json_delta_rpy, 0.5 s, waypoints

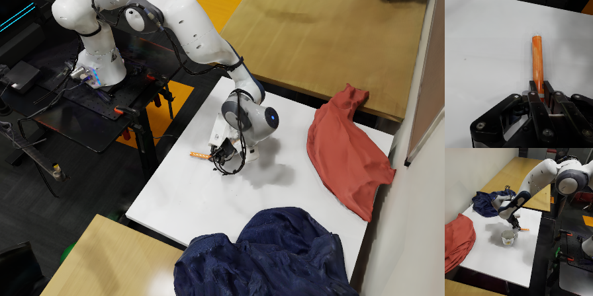R 536 -104 20, -55 -15 -82, -26 97 0, 16. Camera 959 -814 1219, -28 52 -81, 88 48 0

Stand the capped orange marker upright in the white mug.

{"arm": {"position": {"x": -1.9, "y": 73.6, "z": 121.5}, "rotation": {"roll": 7.4, "pitch": -25.6, "yaw": -1.9}, "grip": 0.00}}
